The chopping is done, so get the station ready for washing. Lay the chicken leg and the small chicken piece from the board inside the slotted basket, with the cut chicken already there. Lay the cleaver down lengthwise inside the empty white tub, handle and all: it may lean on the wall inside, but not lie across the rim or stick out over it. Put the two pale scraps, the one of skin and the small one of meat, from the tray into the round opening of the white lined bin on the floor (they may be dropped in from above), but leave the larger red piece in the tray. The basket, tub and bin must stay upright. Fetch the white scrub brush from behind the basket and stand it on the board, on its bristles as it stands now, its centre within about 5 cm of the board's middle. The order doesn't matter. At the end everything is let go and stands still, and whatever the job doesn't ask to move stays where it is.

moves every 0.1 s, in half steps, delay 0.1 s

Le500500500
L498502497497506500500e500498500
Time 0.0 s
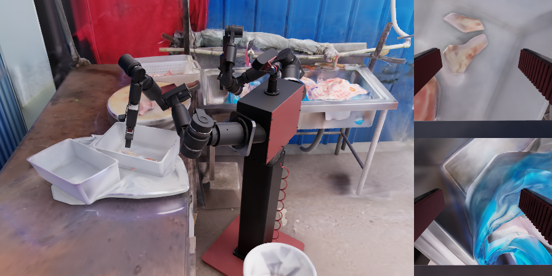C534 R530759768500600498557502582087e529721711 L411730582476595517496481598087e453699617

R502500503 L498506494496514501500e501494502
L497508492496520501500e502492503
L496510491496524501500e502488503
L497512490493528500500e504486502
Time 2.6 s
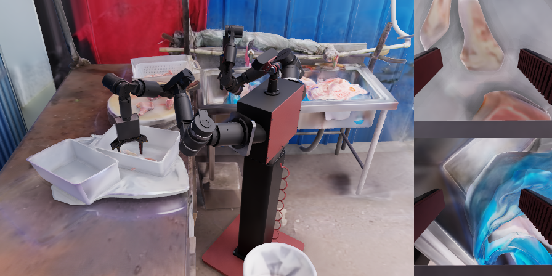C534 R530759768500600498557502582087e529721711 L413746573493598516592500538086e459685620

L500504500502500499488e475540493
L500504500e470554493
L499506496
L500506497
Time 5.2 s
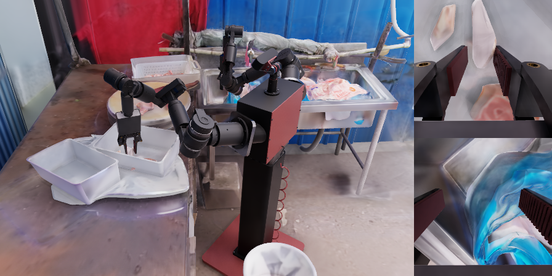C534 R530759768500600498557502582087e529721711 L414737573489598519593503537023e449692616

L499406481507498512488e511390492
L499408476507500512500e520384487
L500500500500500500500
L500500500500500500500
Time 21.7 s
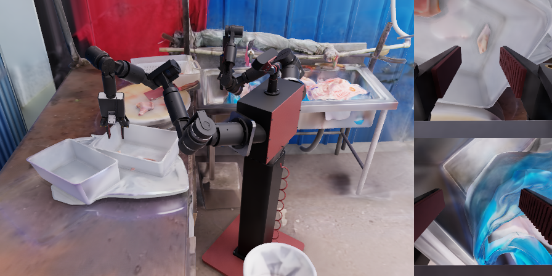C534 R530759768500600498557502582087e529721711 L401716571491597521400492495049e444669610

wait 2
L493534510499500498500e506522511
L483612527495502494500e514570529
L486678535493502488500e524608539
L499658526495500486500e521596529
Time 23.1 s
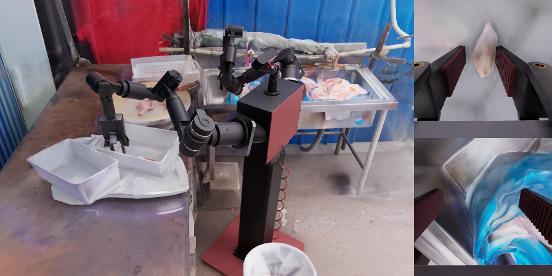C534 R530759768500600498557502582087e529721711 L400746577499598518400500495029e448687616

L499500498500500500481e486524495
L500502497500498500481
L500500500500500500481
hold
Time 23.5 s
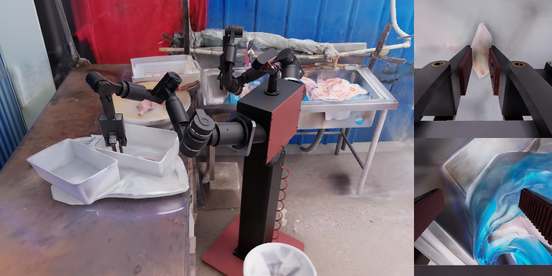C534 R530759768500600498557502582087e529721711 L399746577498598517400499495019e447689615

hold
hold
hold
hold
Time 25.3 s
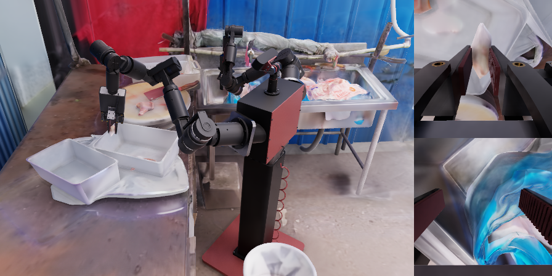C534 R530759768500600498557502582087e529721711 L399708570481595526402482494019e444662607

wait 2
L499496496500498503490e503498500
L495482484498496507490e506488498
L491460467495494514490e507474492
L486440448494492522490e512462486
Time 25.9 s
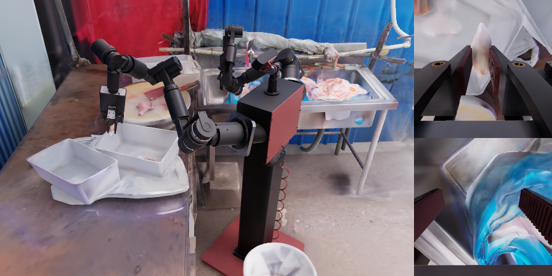C534 R530759768500600498557502582087e529721711 L398706567477594524403478492019e445660607

L489422428491488529490e517448483
L497404408491482532490e524438475
L510392388491478534490e528428467
L526386367489474536490e533422461
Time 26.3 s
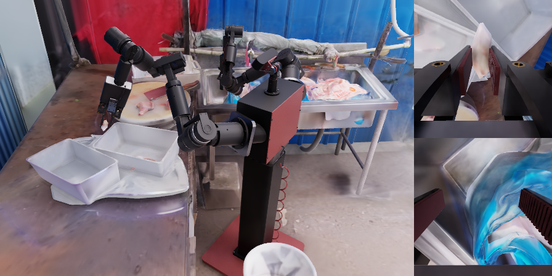C534 R530759768500600498557502582087e529721711 L397686548453587513412455484019e450648601

L549384347489468536490e540418453
L577390329489462536490e546416444
L608406316492456533490e550416436
L641430307496452528490e556418424
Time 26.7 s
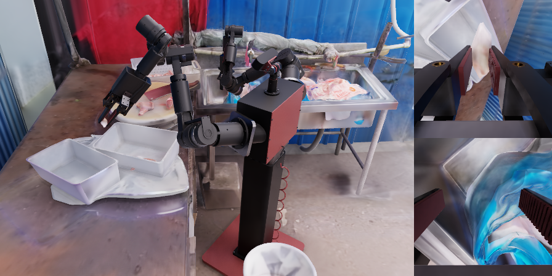C534 R530759768500600498557502582087e529721711 L409666519434575494429436471019e457634592

L673462307499448523490e560420416
L702496316503446518490e565428410
L727534333507444510490e568436403
L745572361514444502490e570446399
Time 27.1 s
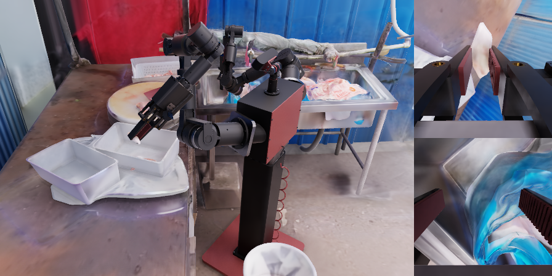C534 R530759768500600498557502582087e529721711 L446661480431565467454427450019e470619575

L759606396519444496490e572456395
L763634435523448491490e570466393
L757652477528452484490e569476395
L744660521535456479490e566486397
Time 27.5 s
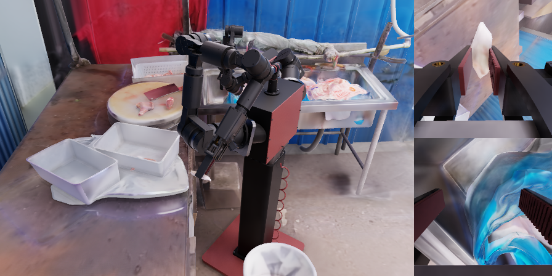C534 R530759768500600498557502582087e529721711 L498683460451573453474436428019e484610555

L730656559538462477490e561494400
L712646592539468476490e559502404
L690628616539474476490e553508411
L665606629539480476490e547514418
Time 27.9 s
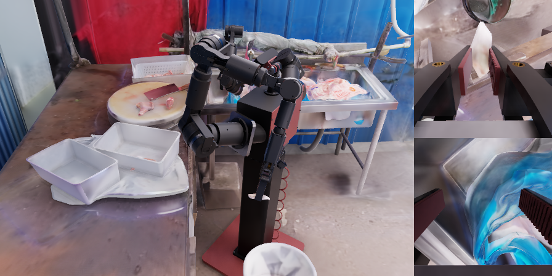C534 R530759768500600498557502582087e529721711 L544714473476590465485461409019e496609535

L640584633539484479490e541516428
L617562628536488481490e536518438
L596544616530490483490e529516449
L571528597525494487490e522514459
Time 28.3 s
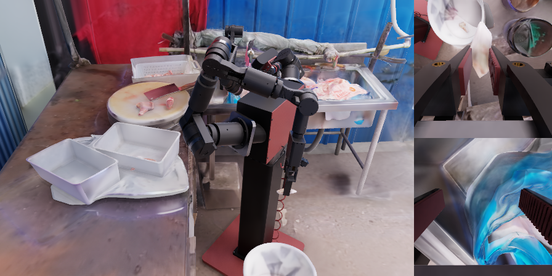C534 R530759768500600498557502582087e529721711 L574730502495599490492490401019e505613521

L549516570520496490490e516512471
L528508541511498494490e510508483
L510504517e504504492
L502500503
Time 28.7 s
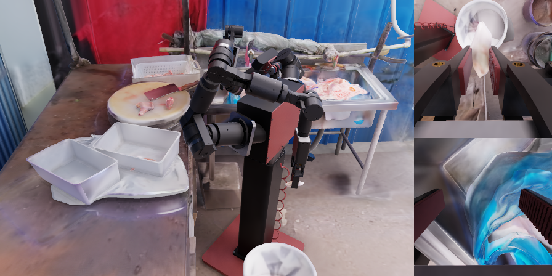C534 R530759768500600498557502582087e529721711 L581733512499600499493499400019e507614516

hold
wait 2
L500500500500500500537
L500500500500500500537
L500500500500500500533
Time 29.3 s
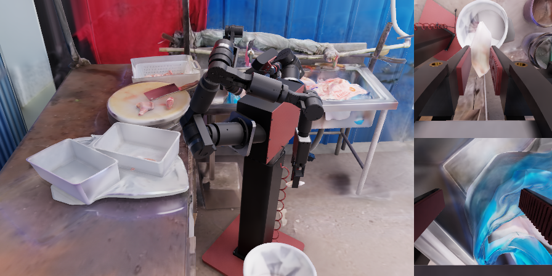C534 R530759768500600498557502582087e529721711 L581733512499600499493499400032e507614516

L500500500500500500514
hold
hold
hold
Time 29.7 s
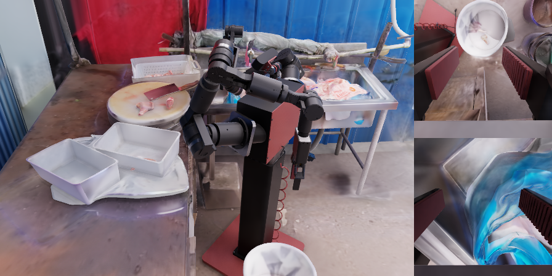C534 R530759768500600498557502582087e529721711 L581733512499600499493499400054e507614516

hold
hold
hold
hold
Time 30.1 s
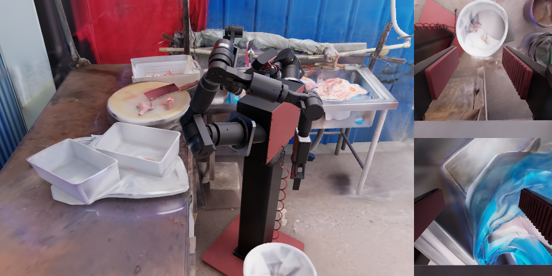C534 R530759768500600498557502582087e529721711 L581733512500600499493499400054e507614516

hold
L498494484497502500500e496500498
L492474439489510498500e484496502
L480440375476522498500e467490509
L457402313464536495500e449486518
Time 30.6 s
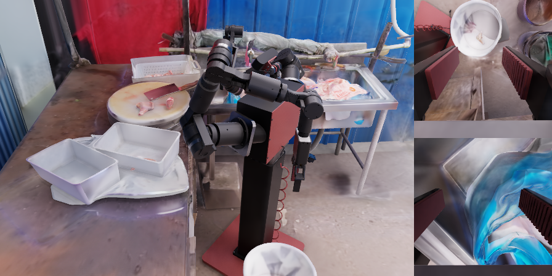C534 R530759768500600498557502582087e529721711 L580729503500600494488494401054e504614516

L422362269454548492500e431482524
L368320244448562491500e417484529
L407380347468540494500e449492518
L366360353465548493500e443494520
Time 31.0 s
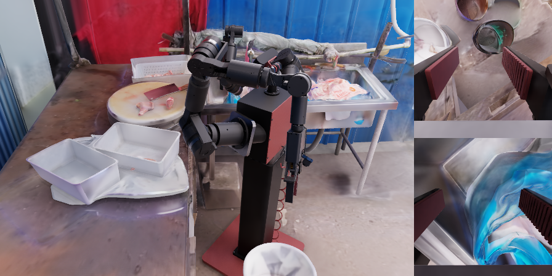C534 R530759768500600498557502582087e529721711 L560699456496592462453465419054e490611521

L262296313453578490500e415496530
L319352373467556492500e437498522
L277354411469564488500e431502524
L153310423458598484500e406508534
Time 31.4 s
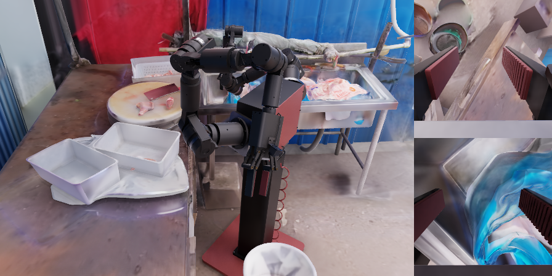C534 R530759768500600498557502582087e529721711 L525670431481582446425452454054e478610525

L245368457470570487500e429508525
L228396512475572483500e429514525
L307434518484552489500e452510516
L226434563480576483500e431520521
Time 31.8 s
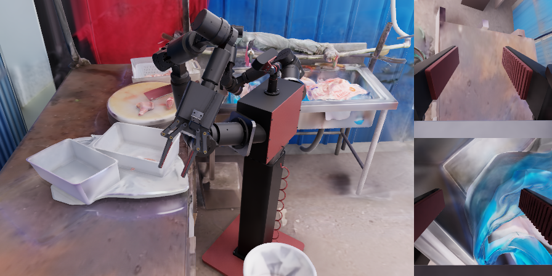C534 R530759768500600498557502582087e529721711 L469643425458573446411457511054e463612531

L139446634477610472500e411530528
L246472608485578479500e435524520
L283508638489576478500e439528518
L242538710490604470500e424540521
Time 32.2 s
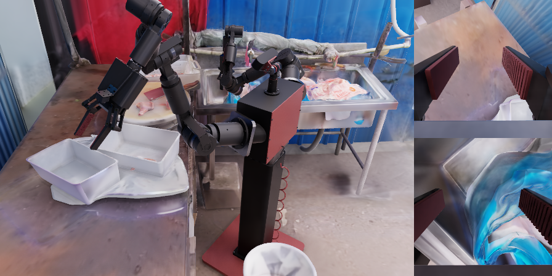C534 R530759768500600498557502582087e529721711 L413634446442574467429474565054e449617535

L327536653493572478500e443530514
L372554654496568478500e450532512
L367580707499592471500e438542514
L386598726501598467500e432550513
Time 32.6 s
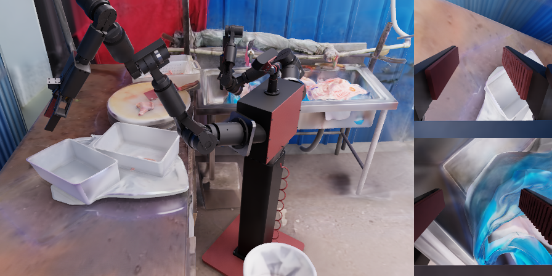C534 R530759768500600498557502582087e529721711 L376643483445583499476486596054e438624538

L436590689503584470500e444546509
L469574647502568476500e458538506
L490554602503550483500e469528505
L498532558503528490500e482516503
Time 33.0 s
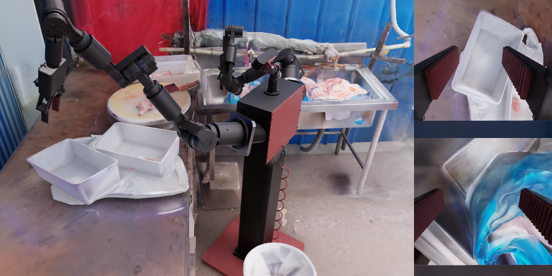C534 R530759768500600498557502582087e529721711 L364661521471592526533484593054e427632540

L501514522502510496500e493506500
L501502504
hold
hold
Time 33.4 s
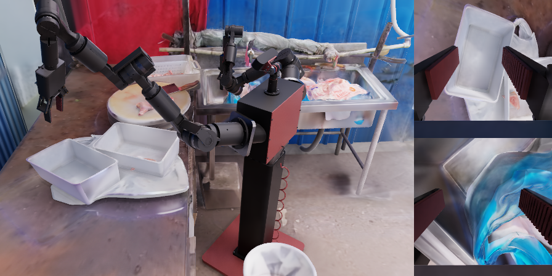C534 R530759768500600498557502582087e529721711 L364662524474592528537483591054e425633541

hold
L497498502498502501500e502500499
L492488506495506504500e503496500
L485474513490512510500e508492501
L477460522485520516500e512488506
L472450533480526520500e518484507
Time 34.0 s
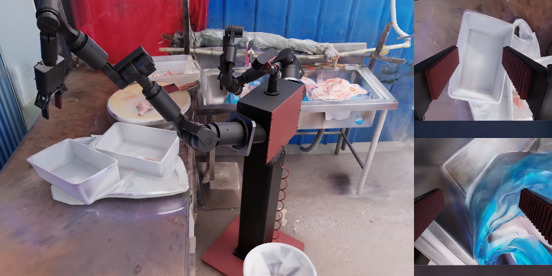C534 R530759768500600498557502582087e529721711 L362659526471592526544489589054e427632541

L470442547477532522500e522480509
L471436561475538523500e526478508
L474434576472542523500e530474507
L482436590469548523500e534474509
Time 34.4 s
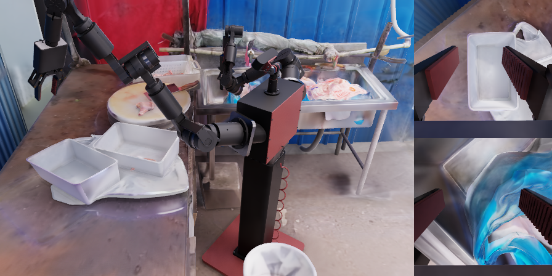C534 R530759768500600498557502582087e529721711 L355647537462591518564512576054e431629543

L491446606468552521500e538474511
L502460618467552517500e542472514
L515482621467552512500e547470513
L529502623469554505500e547472513
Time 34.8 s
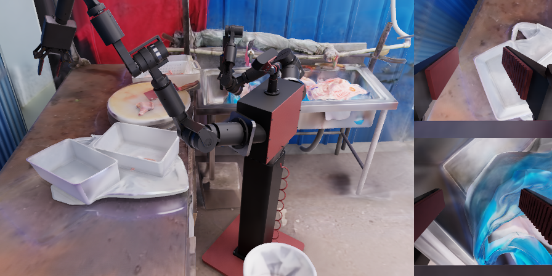C534 R530759768500600498557502582087e529721711 L354638559455588514584536542054e439623545

L541524624471554501500e548474514
L555546621475552496500e560470513
L568566606479546488500e560474518
L579582593483542483500e556478518
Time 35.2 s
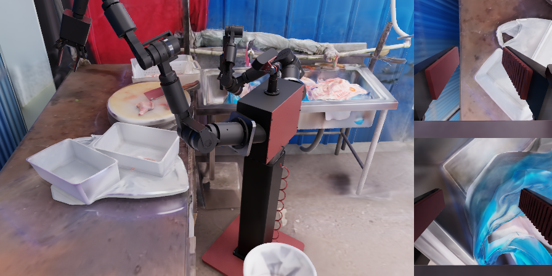C534 R530759768500600498557502582087e529721711 L363644585461591513592539499054e449618548

L587596580489538481500e562478514
L593604566493532478500e566478511
L601602552498524474500e562482514
L602598544503518473500e561486515
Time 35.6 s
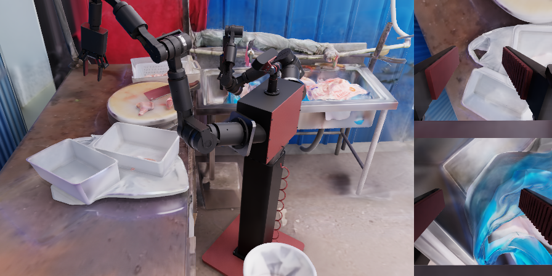C534 R530759768500600498557502582087e529721711 L381664601479597515593524472054e461614551

L599592536508512474500e562488514
L593584531512506476500e561490512
L587572527516500478500e558492512
L580560528519494479500e556494511
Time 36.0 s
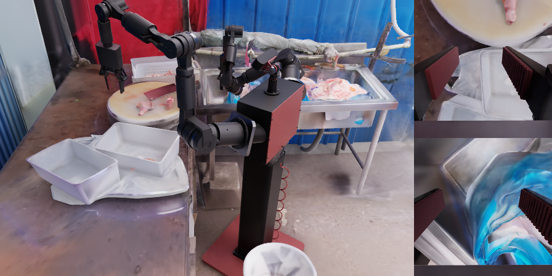C534 R530759768500600498557502582087e529721711 L401683609498597523593510465054e472611554

L569550526520492480500e550498510
L556542526519490486500e544498510
L547532523519488489500e543500508
L537522520518488491500e538500507
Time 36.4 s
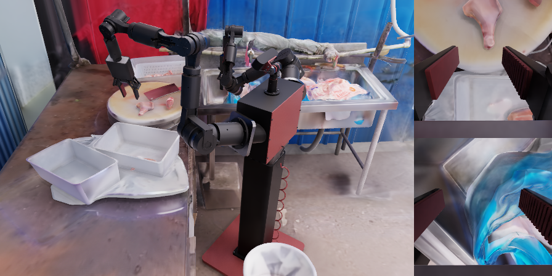C534 R530759768500600498557502582087e529721711 L416693616509592538596502471054e483611556

L525516517517488493500e530502507
L518512514512490493500e522502506
L512508509509492496500e515502504
L506504505506496498500e511500502
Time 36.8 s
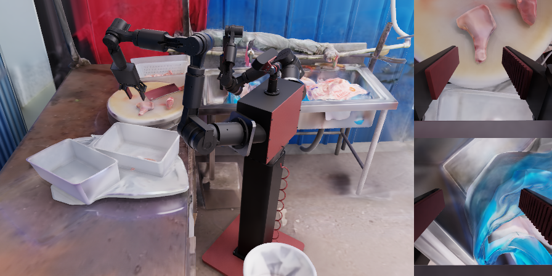C534 R530759768500600498557502582087e529721711 L420696618511588547597500477054e488611557

Le506500501
hold
hold
hold
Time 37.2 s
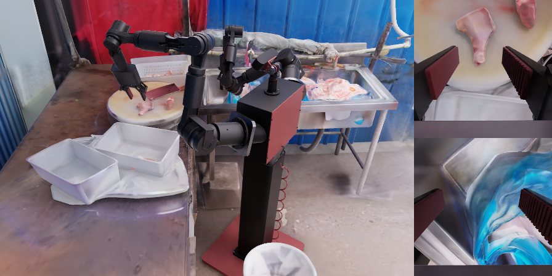C534 R530759768500600498557502582087e529721711 L420696619511587549598500479054e489611558

hold
L502526516e502504516
L505584551e498514551
L509634563500496500500e497524577
L508622541497494500500e497522567
L504560512496496498500e498512531
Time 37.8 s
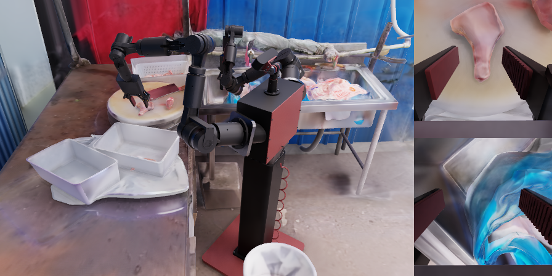C534 R530759768500600498557502582087e529721711 L421714628510586550598501480054e489614566

L501514502
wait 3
L500502500
L500504500
L500504500
L501506502
L500506500501498502500
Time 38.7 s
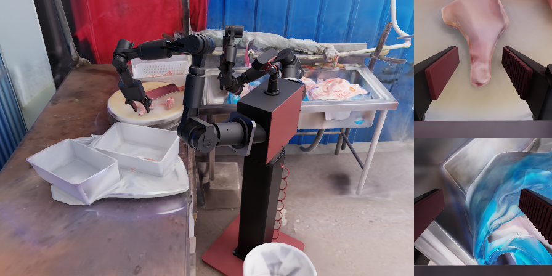C534 R530759768500600498557502582087e529721711 L421719629509587549598500481054e488615570

L500506500
L500506500
L500500500
L500500500
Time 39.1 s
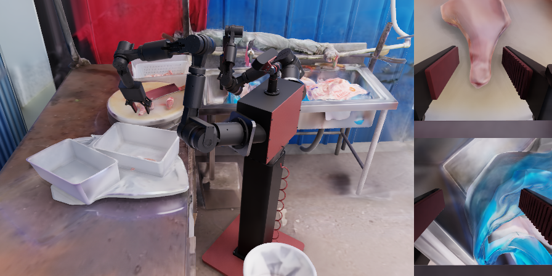C534 R530759768500600498557502582087e529721711 L421720629509587549598501482054e489615570

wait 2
L500498500
L500494500
L500496500500500500460
L500498500500500500460
L500498500500500500460
L500498500500500500467
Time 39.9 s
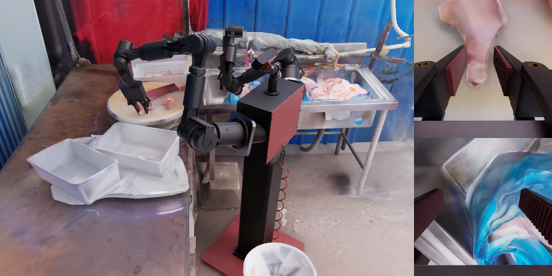C534 R530759768500600498557502582087e529721711 L422719629509587549598500481032e489615570

L499498498500500500469
L500498500500500500469
L500500500500500500470
L503458520
L504414539
L504394549
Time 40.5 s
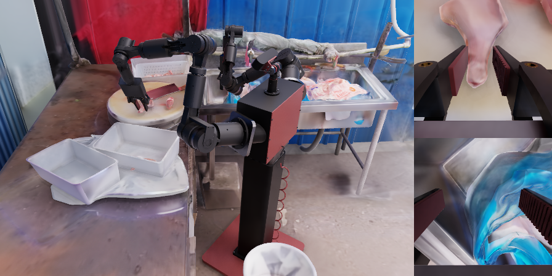C534 R530759768500600498557502582087e529721711 L422711633509587549598500482031e490615570

L503396548
L501438529
L500482510
L500500500
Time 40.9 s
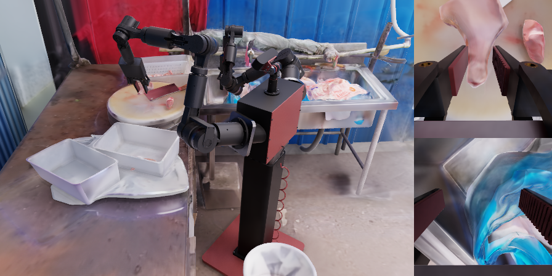C534 R530759768500600498557502582087e529721711 L422697639508586550598501481031e491615570

hold
hold
hold
L492500513500498503490e498502507
L471502551498494507490e491510524
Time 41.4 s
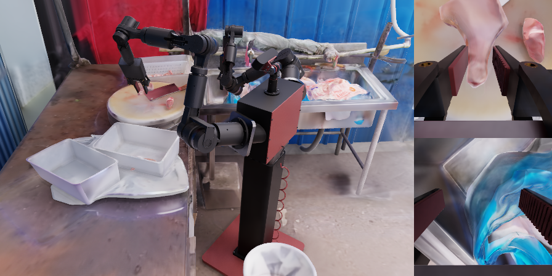C534 R530759768500600498557502582087e529721711 L422697639508587549598501482031e491615571

L452506607500492513490e478520548
L446512662503492518490e470532567
L458518710507492517490e463544582
L489522747516494511490e458556588
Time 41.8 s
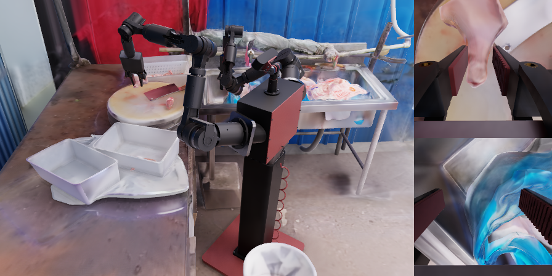C534 R530759768500600498557502582087e529721711 L413698664497586551599510489031e487620580

L524526765524496505490e457566589
L561528761529498496490e460572584
L586526737532498486490e463574575
L593518697529498481490e468568561
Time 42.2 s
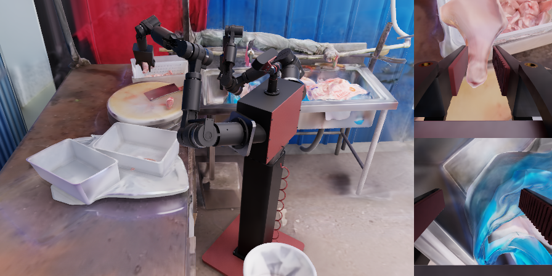C534 R530759768500600498557502582087e529721711 L419702717494575565599511496031e479632597

L580510645523500481490e474556546
L553504585516502488490e486536528
L519504533506500495490e496514511
L505502506
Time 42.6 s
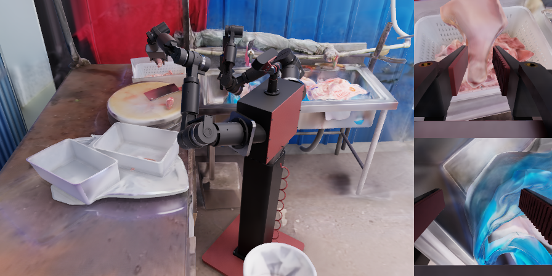C534 R530759768500600498557502582087e529721711 L433704743501566575600501498031e475642605

hold
hold
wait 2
L500510507e492510506
L503538520496504501490e477530517
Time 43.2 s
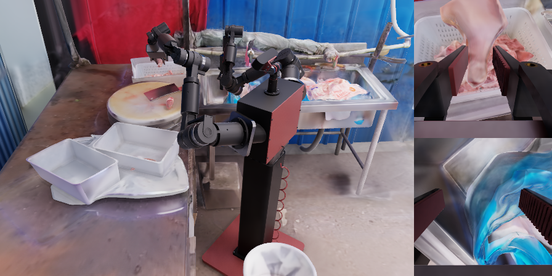C534 R530759768500600498557502582087e529721711 L433704743501565576600501498031e474643606

L505570536494506502490e458556531
L498594548494506502490e447578536
L490600554e440594537
L478594551502500499490e441600531
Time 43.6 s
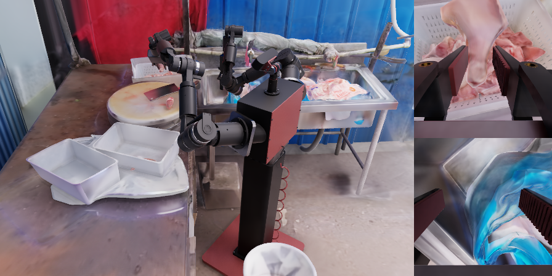C534 R530759768500600498557502582087e529721711 L434718751503568573600502495031e467654611

L466580542504496499490e451592521
L463560530506494498490e461578514
L473536517e475552506
L488516504e487526502
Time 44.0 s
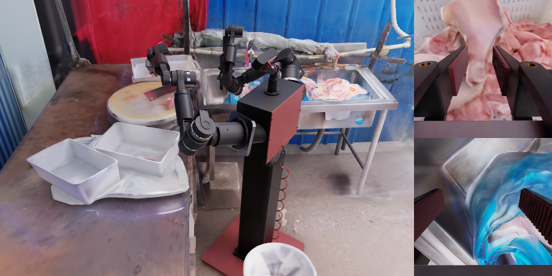C534 R530759768500600498557502582087e529721711 L428732759501566575600501497031e458670616

L497504500
hold
hold
hold
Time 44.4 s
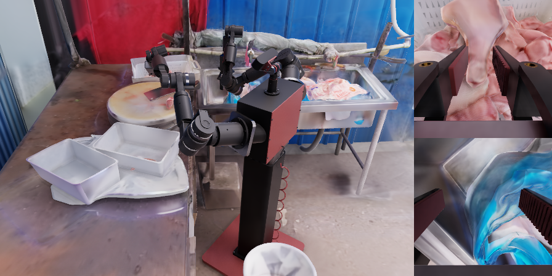C534 R530759768500600498557502582087e529721711 L427734759501566575600500498031e457672616

L498500501500498500532
L500500500500498500532
L501468484500500500530
L501438467499500498511e507414472
L498422460
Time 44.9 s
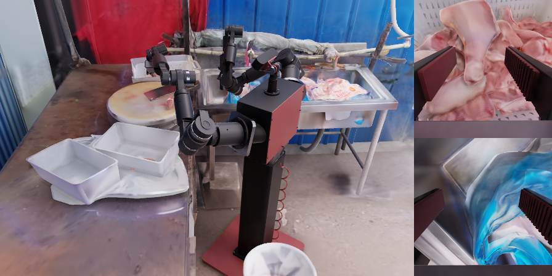C534 R530759768500600498557502582087e529721711 L427730757501566575600500498061e458667614

L499416461
L499420458
L498420460
L498452477
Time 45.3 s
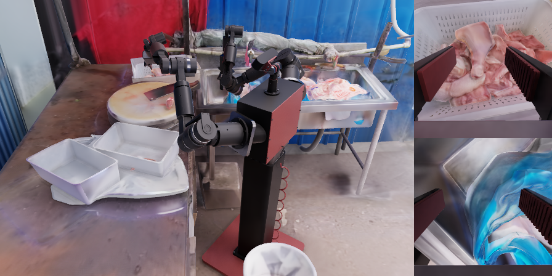C534 R530759768500600498557502582087e529721711 L427714749501566575600500498061e459651608

L498482491
hold
hold
hold
